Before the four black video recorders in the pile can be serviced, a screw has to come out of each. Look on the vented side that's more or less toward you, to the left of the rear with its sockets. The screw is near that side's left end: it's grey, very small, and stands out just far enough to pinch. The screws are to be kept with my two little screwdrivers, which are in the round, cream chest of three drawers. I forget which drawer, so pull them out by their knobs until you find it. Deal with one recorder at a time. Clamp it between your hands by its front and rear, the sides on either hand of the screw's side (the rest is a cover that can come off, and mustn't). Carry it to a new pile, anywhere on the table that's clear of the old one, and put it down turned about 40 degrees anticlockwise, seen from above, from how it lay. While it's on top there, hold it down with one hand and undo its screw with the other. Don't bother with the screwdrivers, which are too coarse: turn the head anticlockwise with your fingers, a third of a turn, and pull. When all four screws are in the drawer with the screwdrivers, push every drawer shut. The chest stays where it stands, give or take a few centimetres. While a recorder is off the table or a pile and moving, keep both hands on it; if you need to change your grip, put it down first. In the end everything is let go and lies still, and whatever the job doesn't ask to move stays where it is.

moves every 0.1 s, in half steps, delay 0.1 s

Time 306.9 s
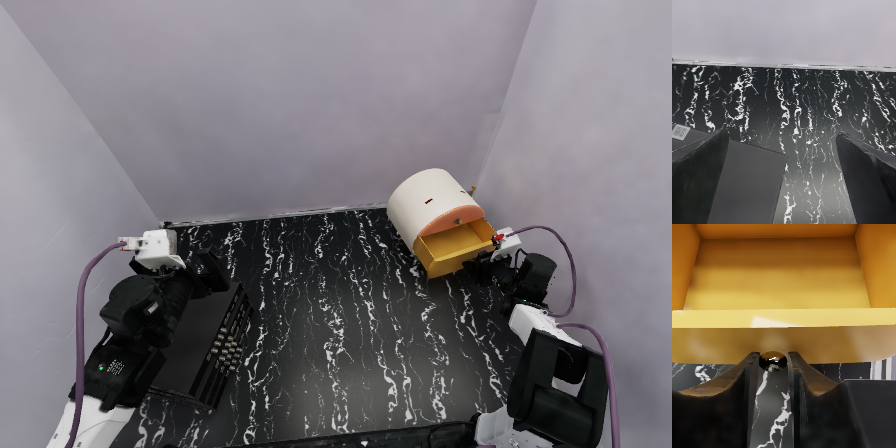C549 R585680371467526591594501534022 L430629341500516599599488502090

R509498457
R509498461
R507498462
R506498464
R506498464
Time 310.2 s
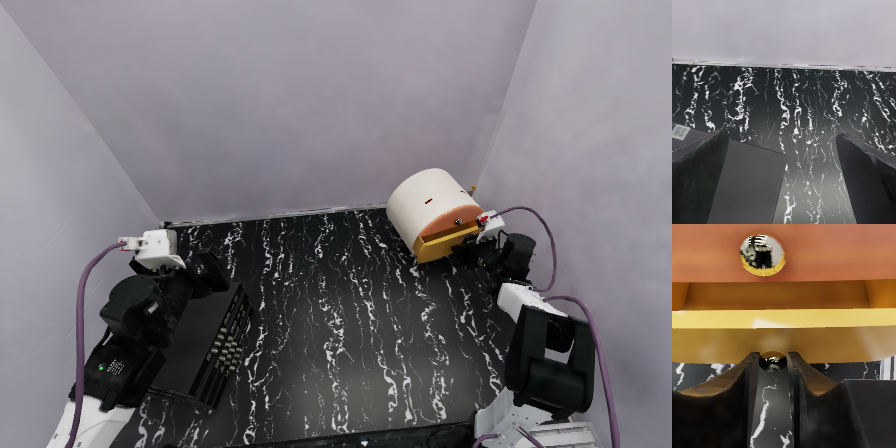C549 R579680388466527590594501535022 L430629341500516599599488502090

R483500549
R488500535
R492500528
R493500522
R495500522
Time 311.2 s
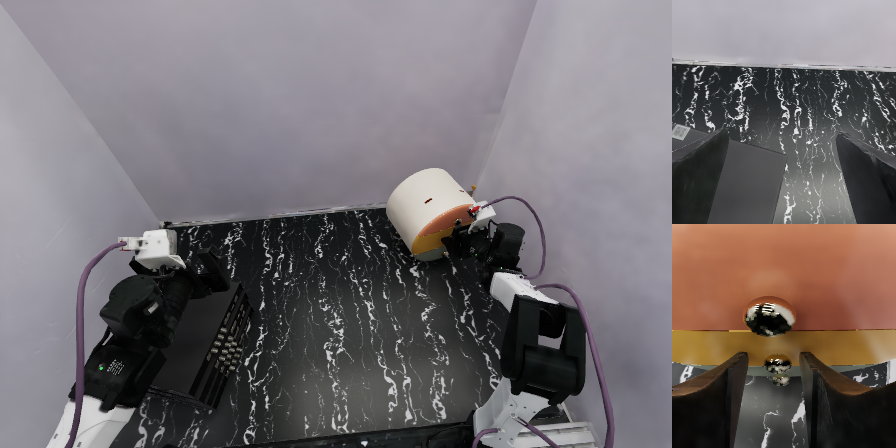C549 R576678393465526590593502536041 L430629341500516599599488502090

R508510503
R506510502
R507506492
R509504485
R509502479
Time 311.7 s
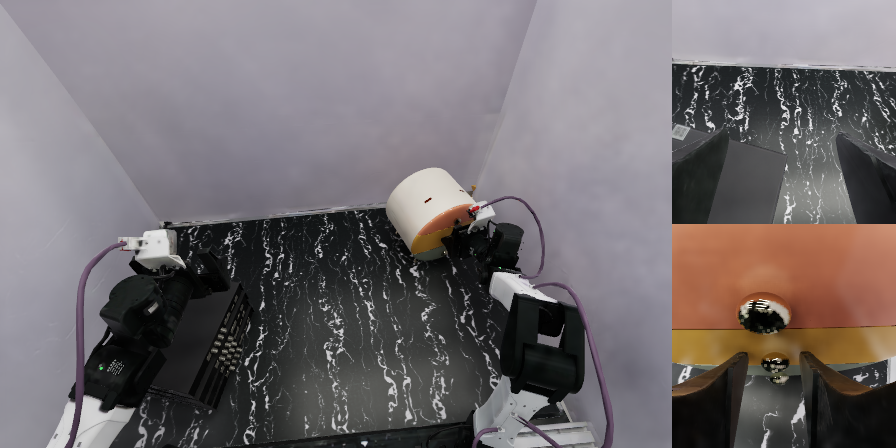C549 R577679394466526590594502535041 L430629341500516599599488502090

R512500473
R514500469
R515500463
R513498461
R512492465
R514488469
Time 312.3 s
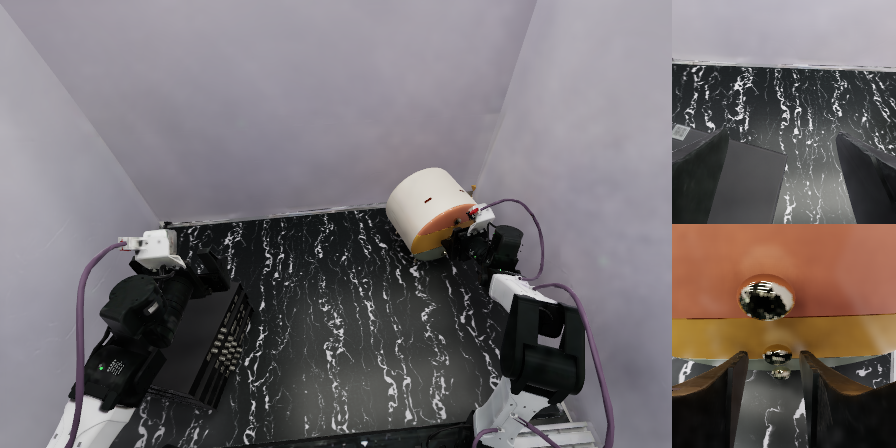C549 R577680392467527590594502534041 L430629341500516599599488502090

R510490473
R510494473
R510496473
R510496473
R508494476
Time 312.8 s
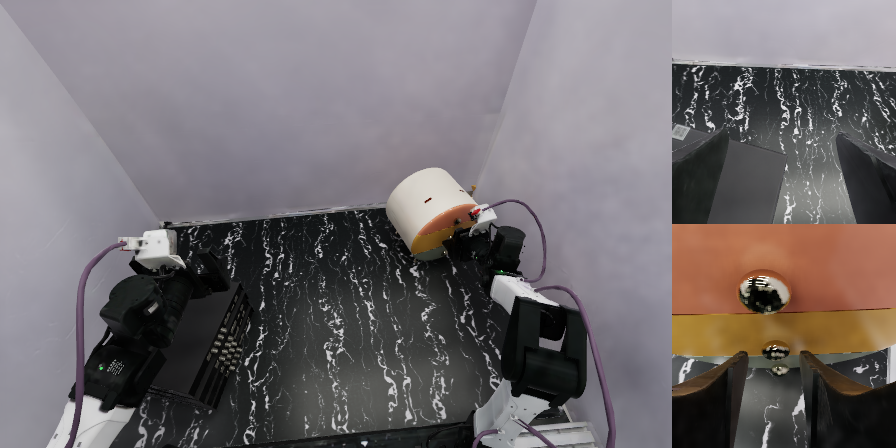C549 R578679390468527591594502533041 L430629341500516599599488502090

R501494486
R497500492
R494508496
R496512498
R498510498
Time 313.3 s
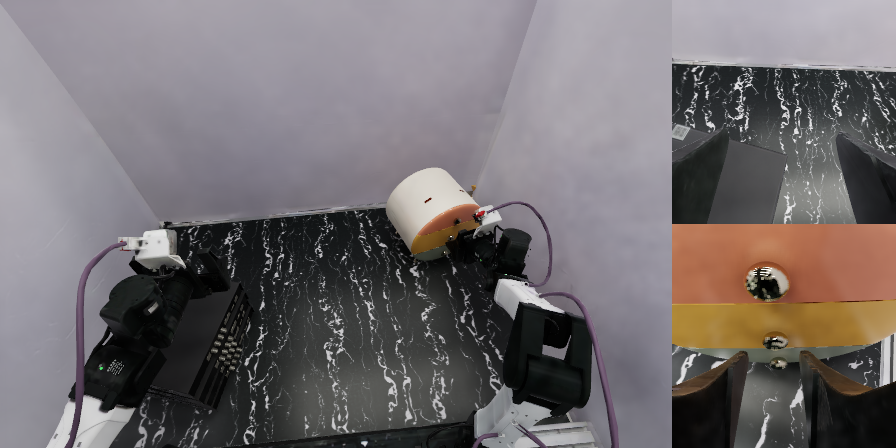C549 R578678389467526591594501534041 L430629341500516599599488502090

R498510498
R498508500
R500508500
R500506500
R500504502
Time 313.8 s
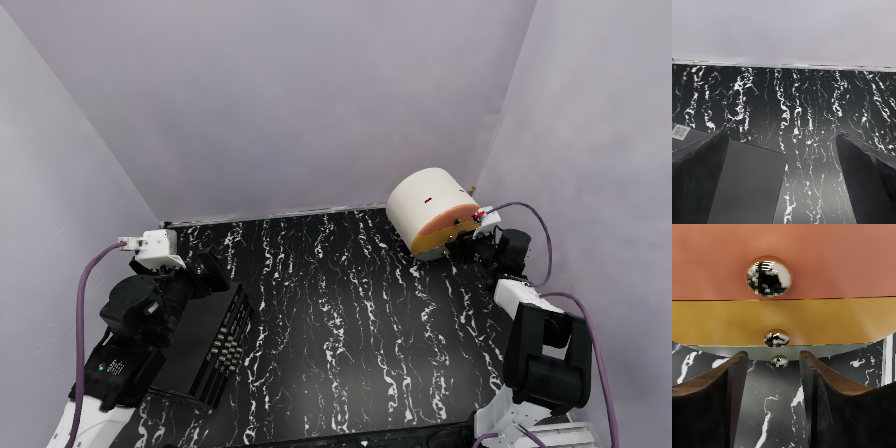C549 R578678388467527590594501534041 L430629341500516599599488502090

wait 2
R510512477
R517518457
R522522443
R519496461506500496500
R514476475512498495500
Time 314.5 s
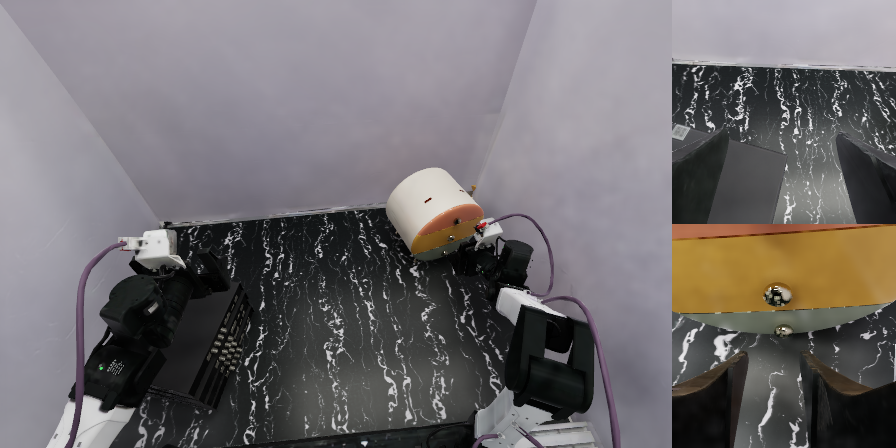C549 R581686380468532589594506532041 L430629341500516599599488502090

R509472481515496493500
R510480477512496495500
R514484477512498497500
R511482483512498497500
R509480487512498495500
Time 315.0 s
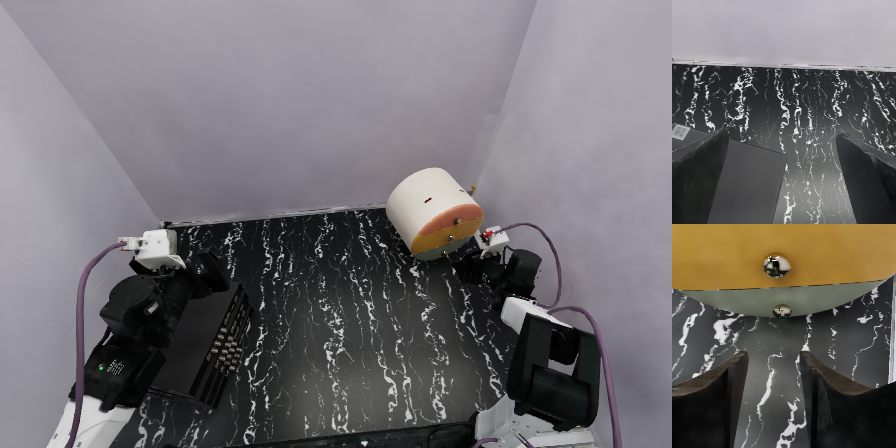C549 R582686376467531589594505533041 L430629341500516599599488502090

R507478488512496495500
R507478486512496495500
R509480489510498495500
R507480492510498495500
R504478498510498497500
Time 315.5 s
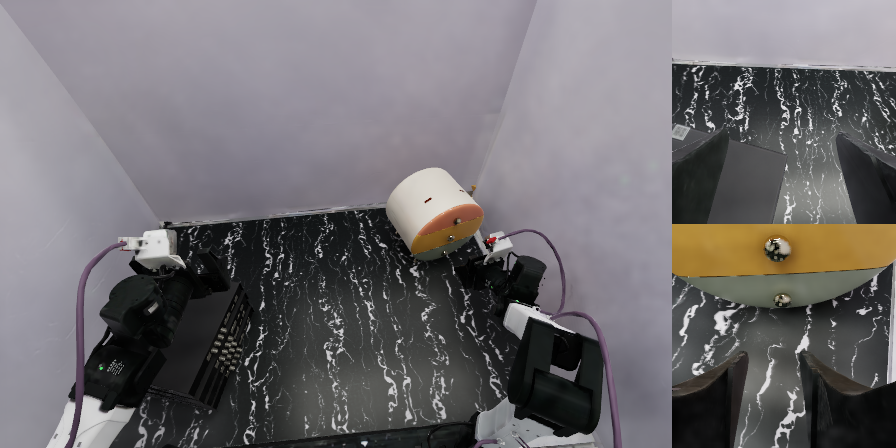C549 R583687373467530589594504533041 L430629341500516599599488502090

R502478500510498497500
R504478502508498497500
R504480502508500497500
R504478502508500497500
R504480502508500497500
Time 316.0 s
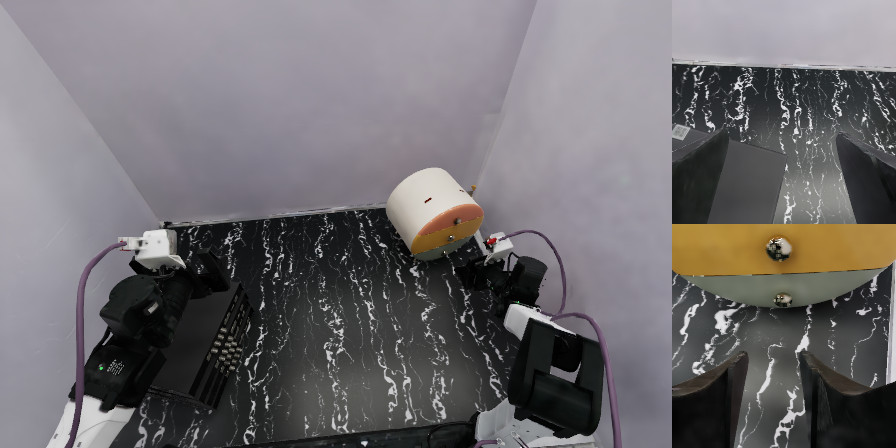C549 R584685373467528590594503534041 L430629341500516599599488502090

R504486502506500498500
R502494500
hold
R498504498
R498504500
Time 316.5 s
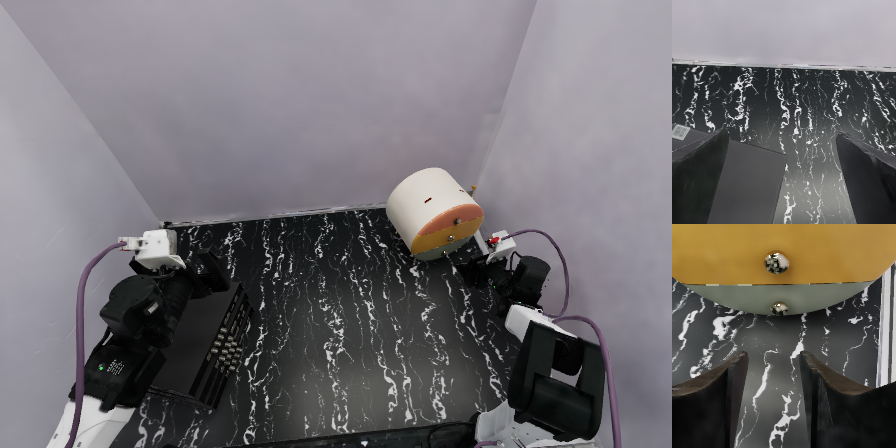C549 R584684373467526591594501534041 L430629341500516599599488502090

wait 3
R493522522
R485542541500498500500
R482558557
R477568569
R483550573
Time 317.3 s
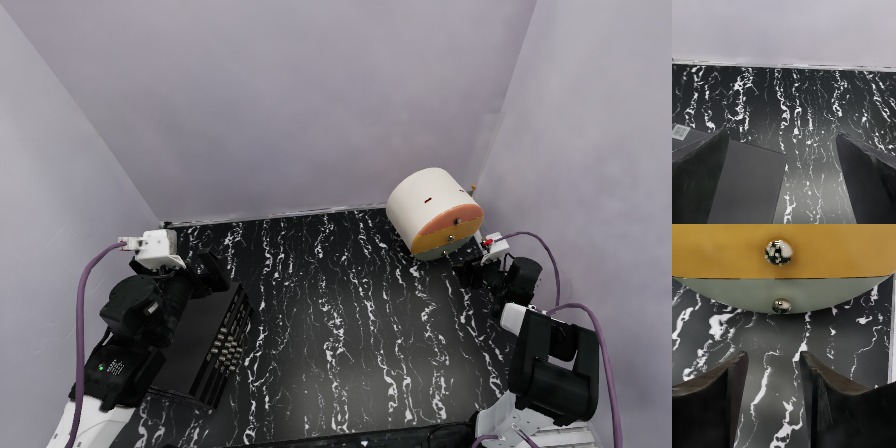C549 R580695378464529589593503537041 L430629341500516599599488502090

R491522576506504496500
R495508572508504497500
R496506564508504499500
R494508554506504500500
R495510546
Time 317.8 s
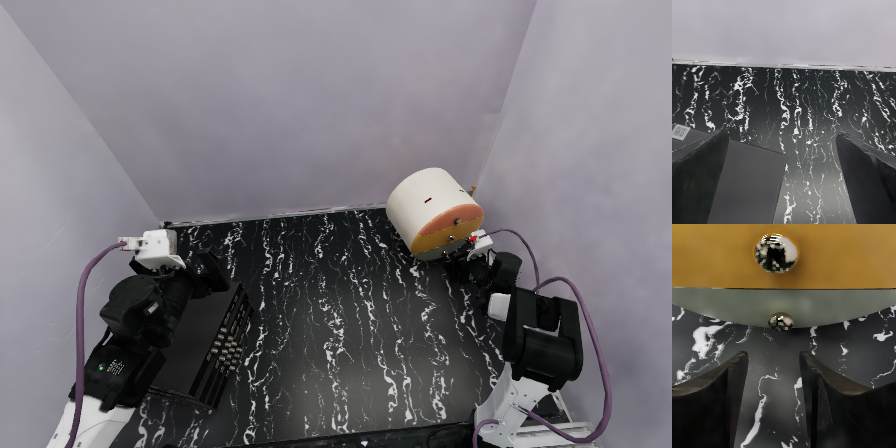C549 R579699386464528589593501537041 L430629341500516599599488502090

R495506538
R495500538
R495498540
R493500540
R493502540
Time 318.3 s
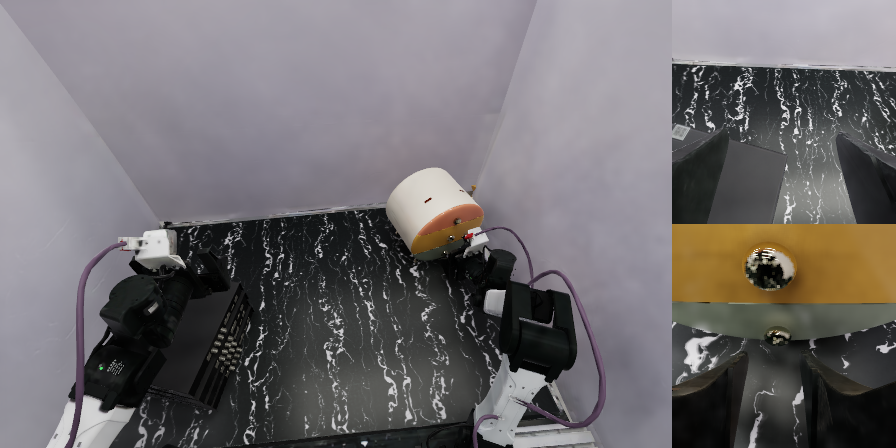C549 R578699390464527589593501537041 L430629341500516599599488502090

R494504534
R496502528
R499502522
R499502520
R499502520
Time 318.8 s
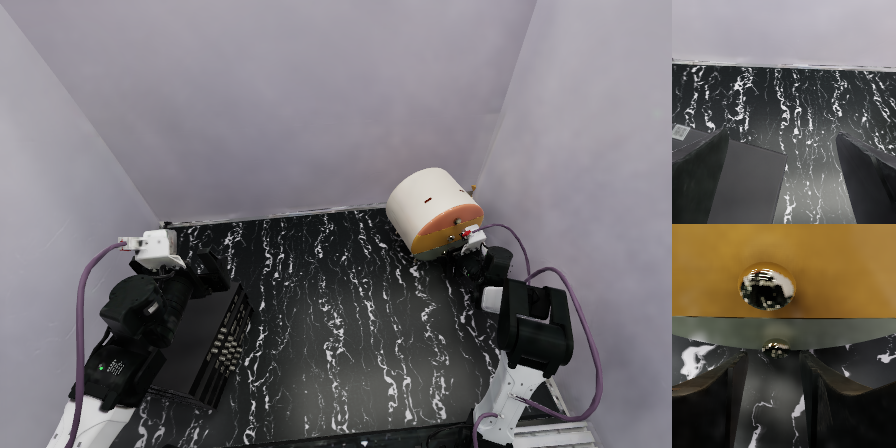C549 R577700391464527590593501537041 L430629341500516599599488502090

R499502520
R497502518
R497502510
R500500504
hold
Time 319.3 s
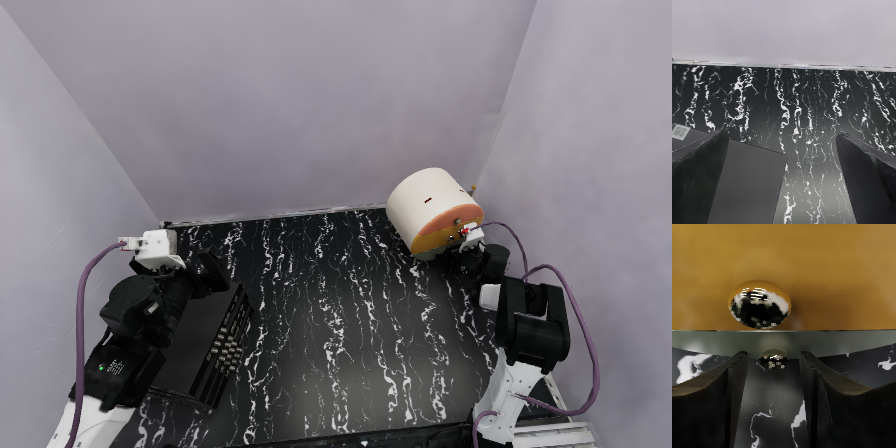C549 R577700394465527590593501536041 L430629341500516599599488502090

hold
hold
R502500500500500498467
R502500500500500498467
R502500500500500498477
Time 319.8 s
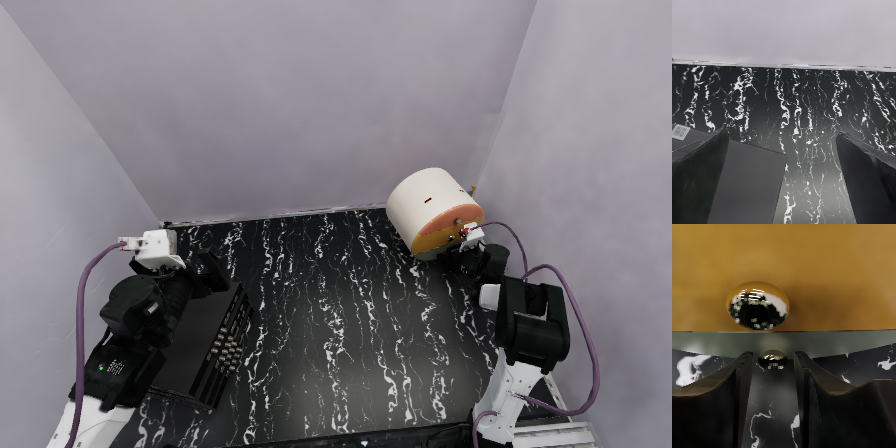C549 R577700394466527590594501535022 L430629341500516599599488502090

R500500500500500500488
R500500500500500500488
R500500500500500500488
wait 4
R505500484
R512500471
R519500449
R521500429
R528500410
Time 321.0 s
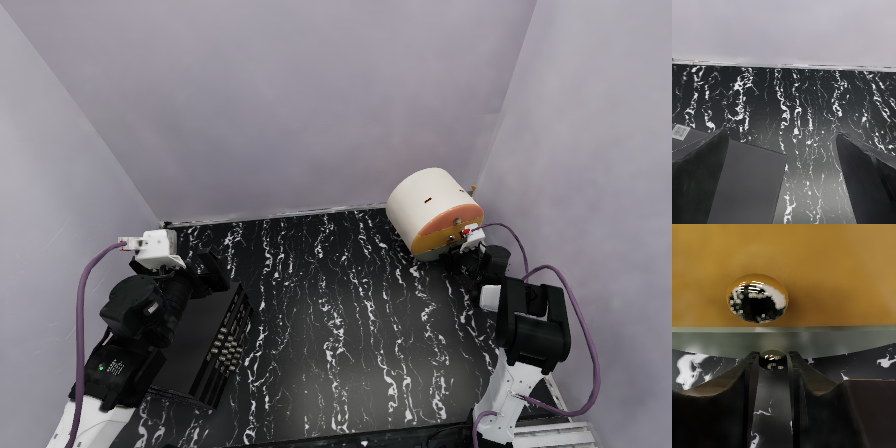C549 R578700391466526590594501535022 L430629341500516599599488502090

R531500402
R531500404
R528498412
R523498425
R514498445
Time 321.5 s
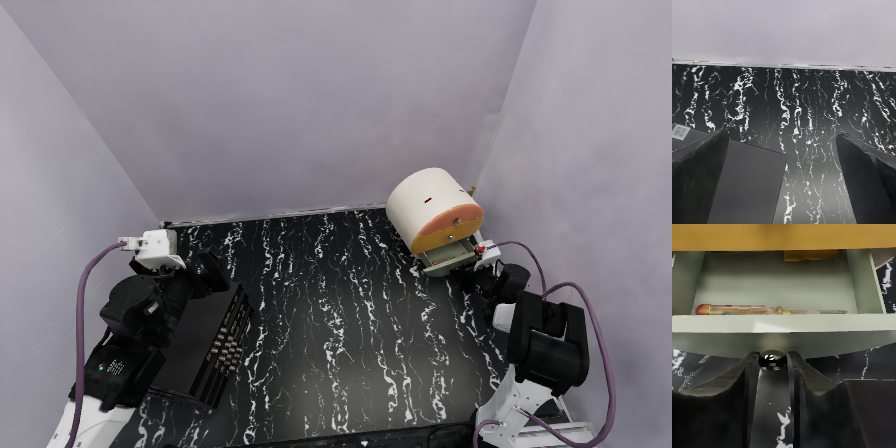C549 R584700377466526590594501535022 L430629341500516599599488502090

R511498453
R511498455
R511498453
R509498455
R509498459
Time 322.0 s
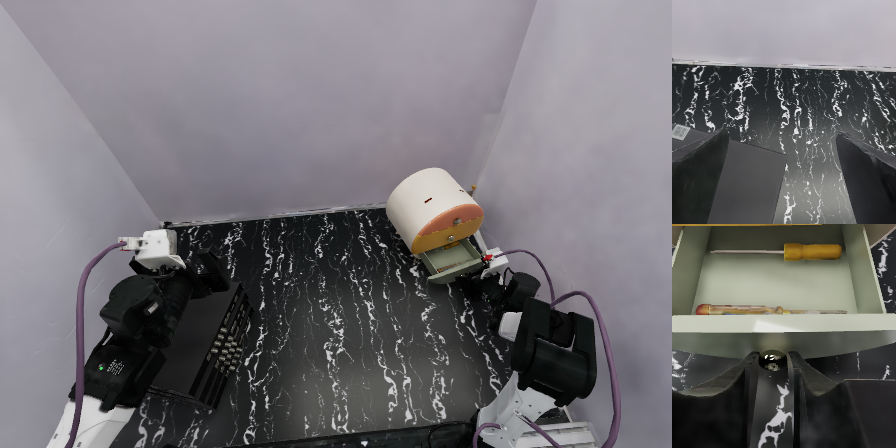C549 R586700371465526590593501535022 L430629341500516599599488502090

R507496460
R507496460
R507496460
R504496466
R502496472
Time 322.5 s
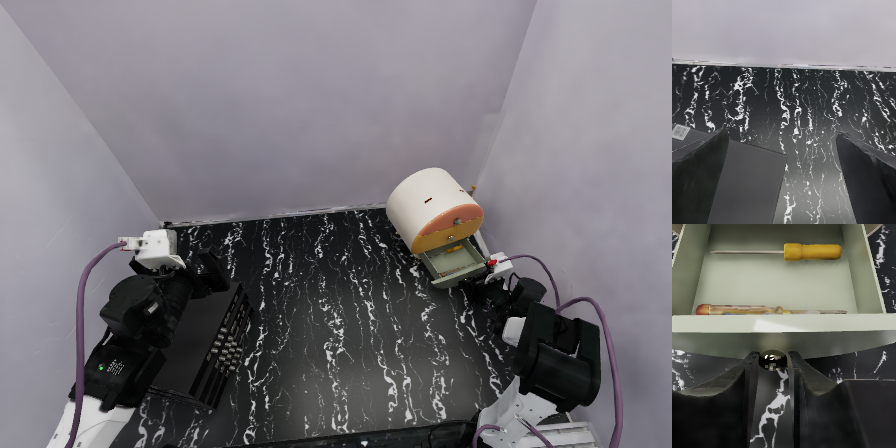C549 R587700368465526590593501535022 L430629341500516599599488502090

R502496476
R499496478
R499496478
R499496478
R499496480
R497496488
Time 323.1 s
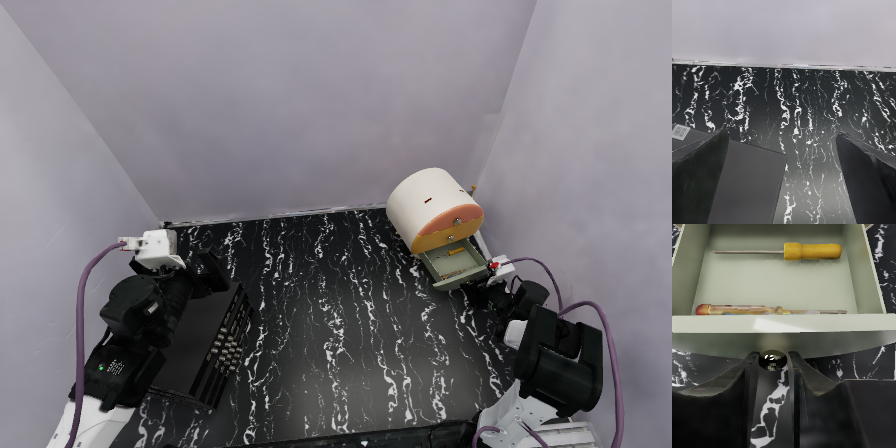C549 R588700366466527590594501535022 L430629341500516599599488502090

R496496496
R496496500
R496496502
R496496502
R496496502
R496496502
R496496502
R496496502
R496496502
R496496502
R496496502502498500524
R496496502502498500524
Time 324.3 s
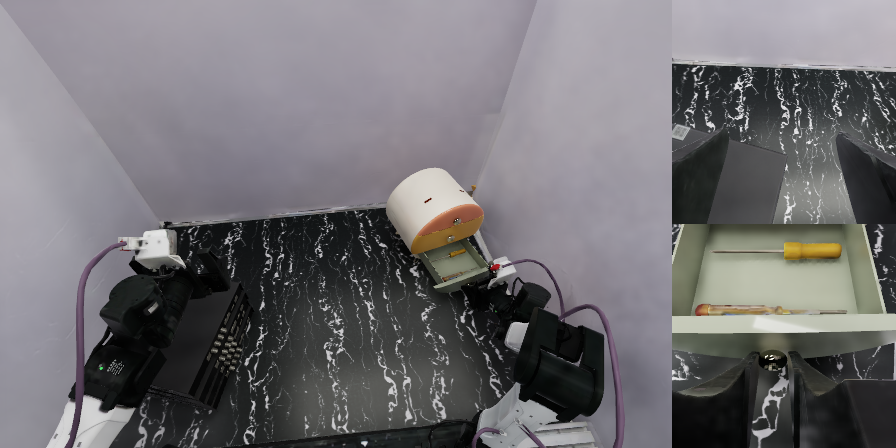C549 R587699365465526590593502536033 L430629341500516599599488502090

R498498502502498500521
R504504502
R508508503
R506510502496504500500
R508510501496506500500
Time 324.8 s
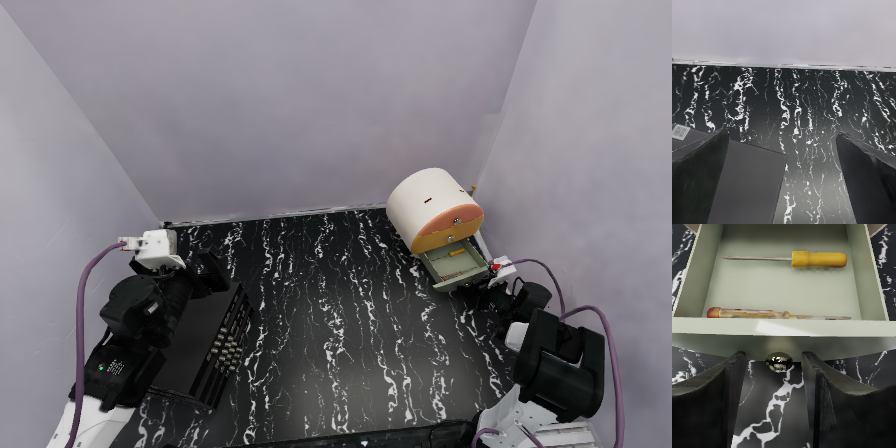C549 R586698365464525590593501537045 L430629341500516599599488502090

R498498476494506504507
R487486449492508505507
R482482441491506507505
R468472434487508511500
R460476437483508517500
R448488432476508522500
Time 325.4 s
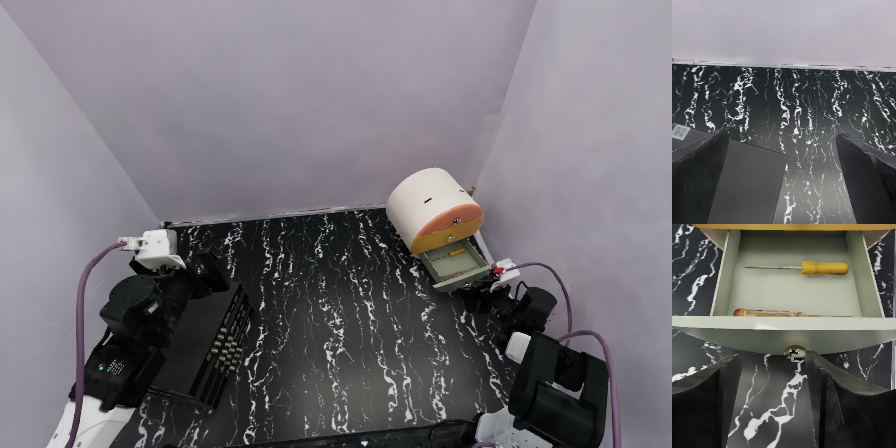C549 R583689358466523591594501535051 L430629341500516599599488502090

R442488432474508524507
R434492435472508526507
R428496435468508528506
R447512450470508524500
R451516449468510524500
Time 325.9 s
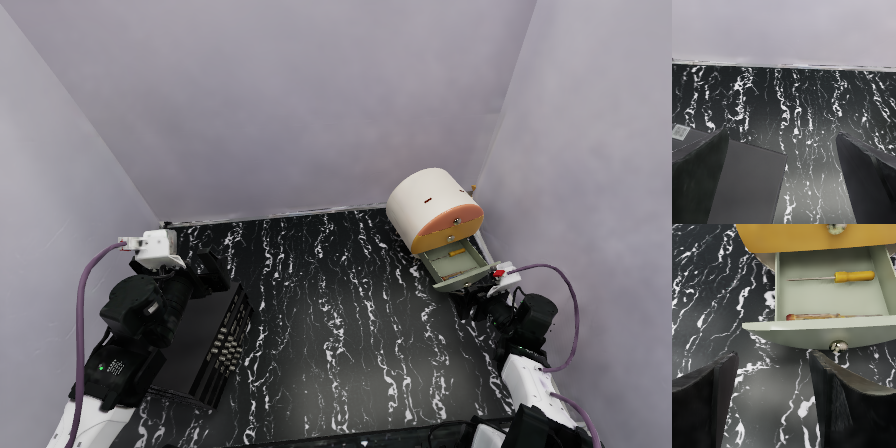C549 R572677349465522591594509534057 L430629341500516599599488502090

R452518447466510524500
R440508438466510526500
R455508451473508520500
R455508453471510520507
R455508455469512520507
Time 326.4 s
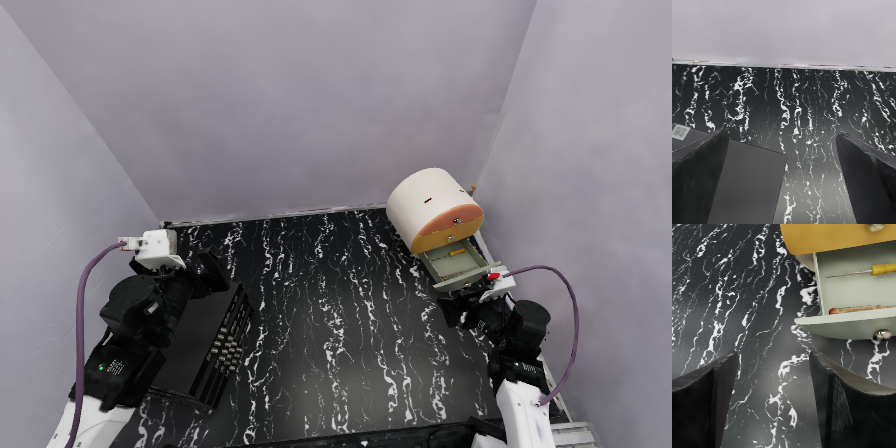C549 R562673340465526590593522530061 L430629341500516599599488502090

R441494450469510520505
R435474451477510516500
R435470457479512515500
R438486462475512512500
R438498468475514510505
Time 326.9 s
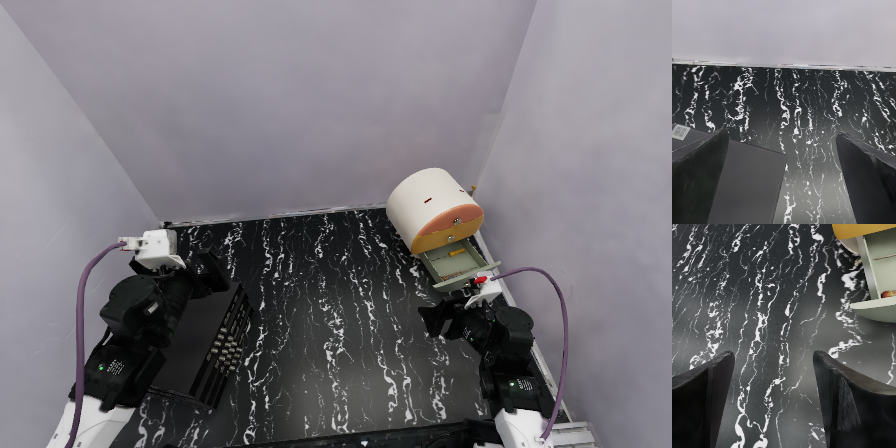C549 R547666332460529587590531531064 L430629341500516599599488502090

R440500474478514506505
R437498480482516503500
R437496486484516501500
R440492492488518499500
R442490496490520499500
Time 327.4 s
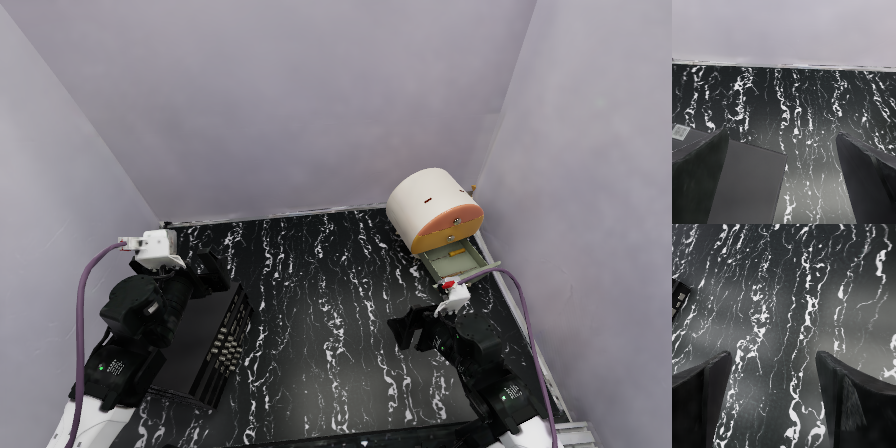C549 R529664324454534582587537533068 L430629341500516599599488502090

R470498504492520497500
R466494506494520498500
R458488503496518498500
R436480498498512500500
R450480499500510500500
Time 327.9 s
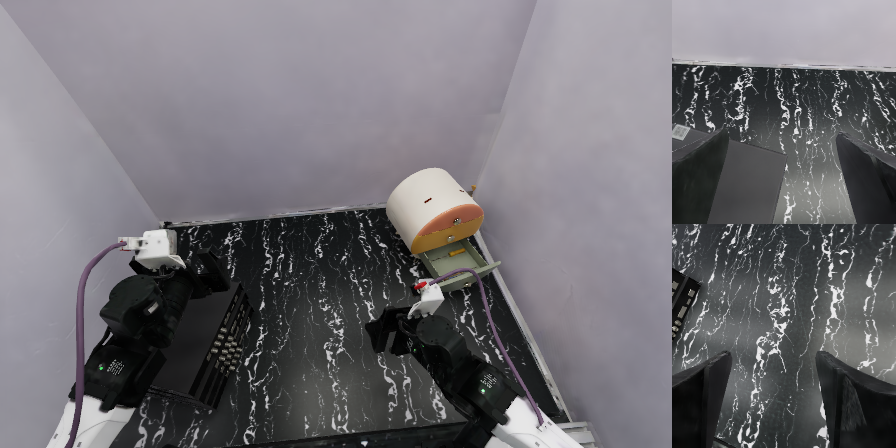C549 R516665322455539580587538531068 L430629341500516599599488502090

R456484505500514500505
R450480505502514502505
R426470499502510502500
R444476500502508502500
R446478504502510502500
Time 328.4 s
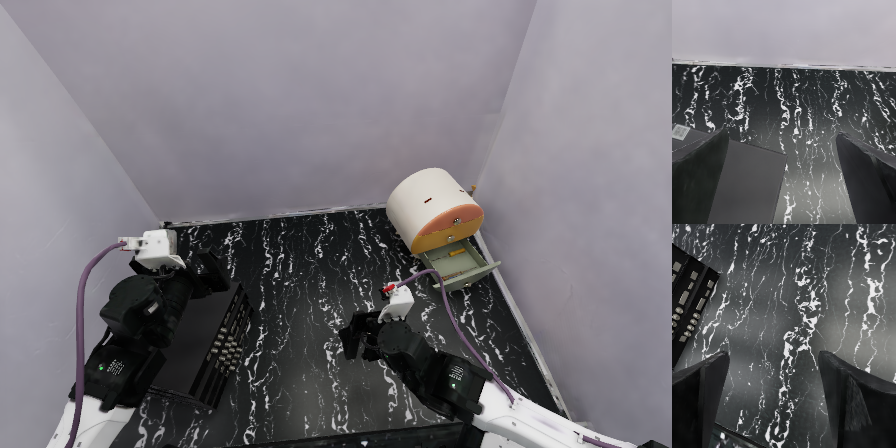C549 R502665319454543578587538530072 L430629341500516599599488502090

R444478502502510504500
R422476497502506502500
R440482498502506502500
R442482500502508502500 L476514492492502497500
R440480500502508502500 L455526483484506497500
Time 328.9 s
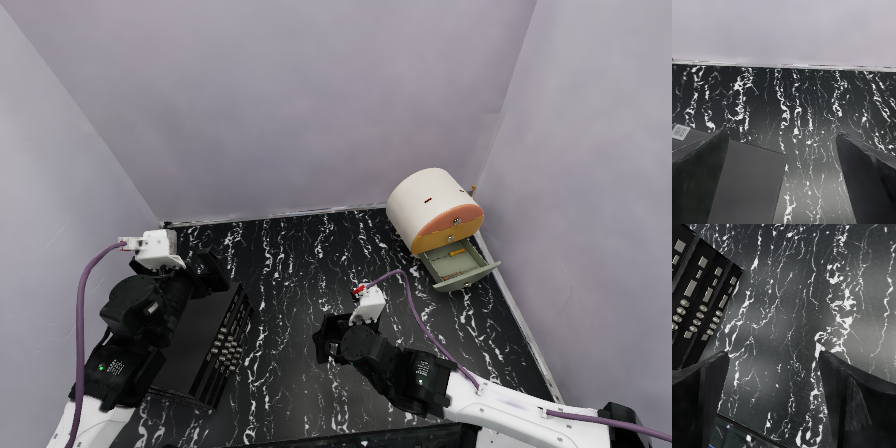C549 R491663317453544577587540530072 L430629341500516599599488502090

R418476494502506502500 L436538476478508495500
R438486496 L458532475480510495500
R442490496500506498505 L470534470480518495500
R442488496500506498505 L472538470476522494500
R422482493 L454544467474520494500
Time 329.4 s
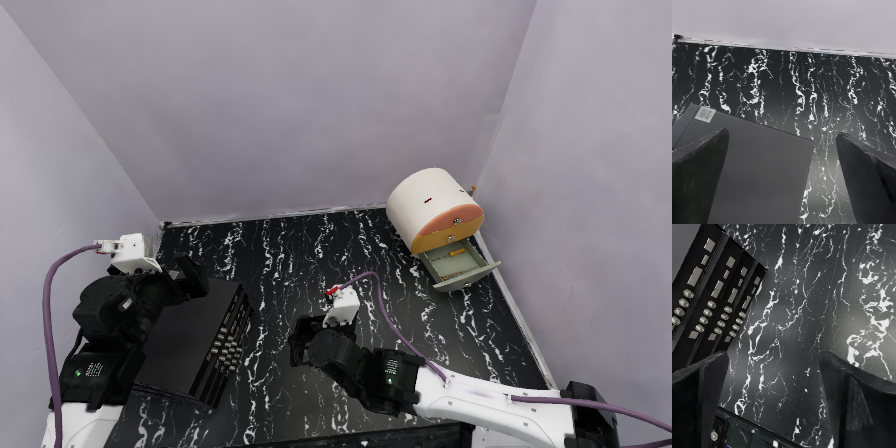C549 R475659314450543575585543531077 L414636338500528596599484505090

R442494492500504496500 L470530472480518495500
R446504492498506494500 L480528473480522495500
R446504492499506492500 L476530472478524495500
R428496491498504494500 L456536471474522494500
R447502490501504492500 L470530476480520495500
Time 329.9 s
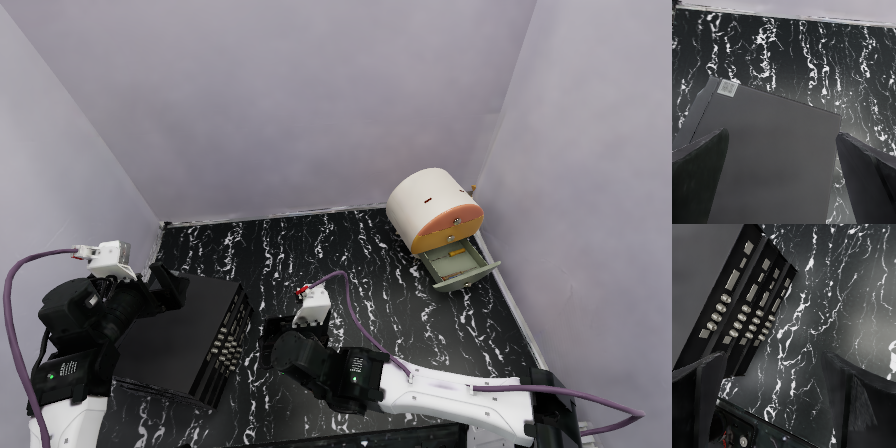C549 R459657312447543573583546532077 L403642334503540591598482504090

R451508491499504492500 L478532474480524493500
R447506490499504490500 L478534470478526493500
R427498489499504492500 L456534467476522492500
R447506490501504492500 L472526474482518493500
R451514489501504488505 L478532472480522493500
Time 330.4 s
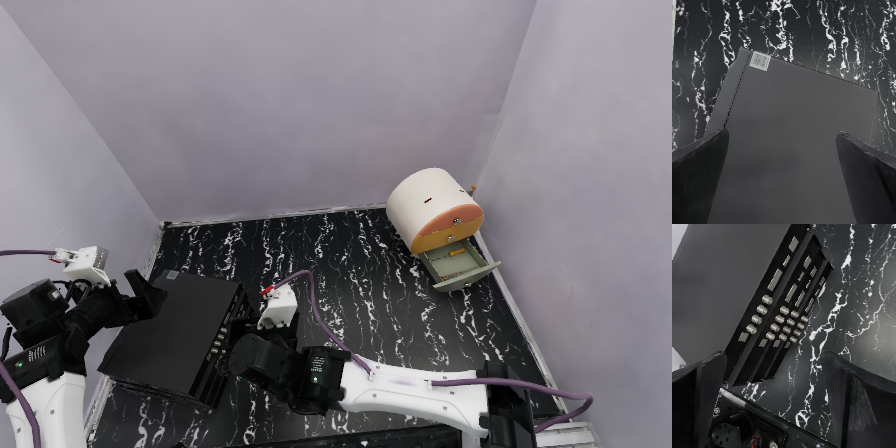C549 R446655309445544571581548533077 L393648330509551586598479503090

R451514489501504488505 L478532468481524491500
R435502490501504490500 L462530467481522491500
R449510488501502490500 L472528472483518491500
R463518489501504488500 L488526473485518491495
R472520492501504486500 L496518474489518491495
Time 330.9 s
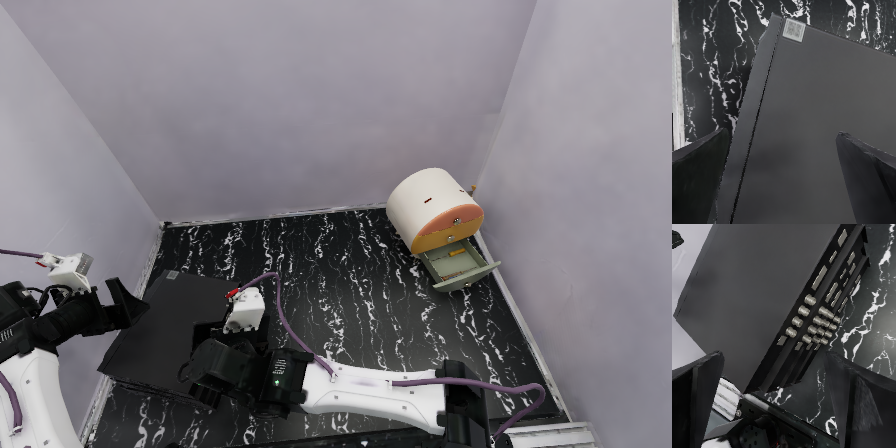C549 R435654306444545569581549534081 L384654327515561578597477499089

R470512494501504488500 L490512477491516491500
R472514494501504490500 L489512479493514489500
R482518495501504488500 L497510482493514489500
R488520495501504488500 L505506484495512490500
R490520495503504488500 L507502486497510490500
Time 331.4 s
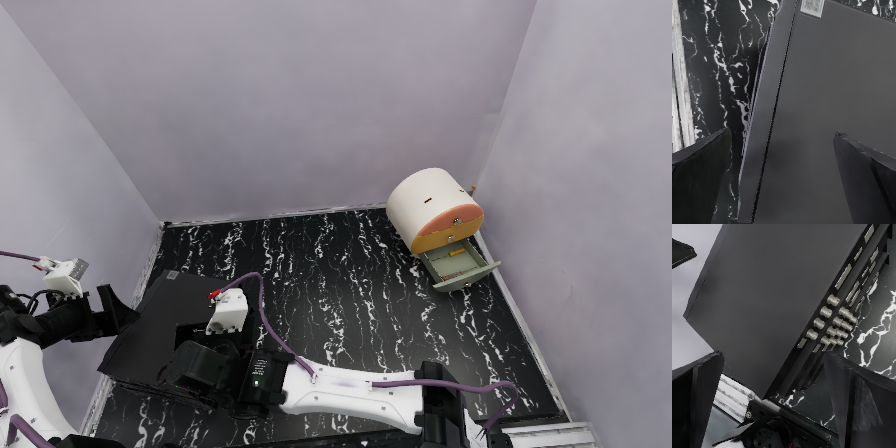C549 R428653306443545569580549533081 L379658324519566573597476497085

R490518495503504488500 L507502488497510490500
R488520493503504488500 L503502488497508488500
R488518495503504488500 L503502490497508488500
R496522498503504488500 L507500490499508488500
R504522498503504488500 L515496493501506490500
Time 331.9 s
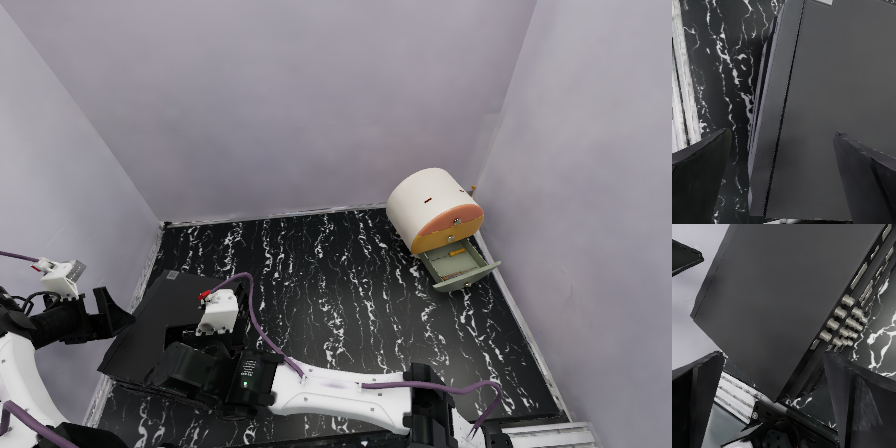C549 R424652305443546568580550534081 L376659323520568570597475496085

R508522501503504488500 L517494493503506490500
R508520501503504488500 L518492495503506490500
R508520501503504488500 L518492495503506490500
R506518500503504490500 L518492495503504490500
R506516500503504490500 L514492497503504490500
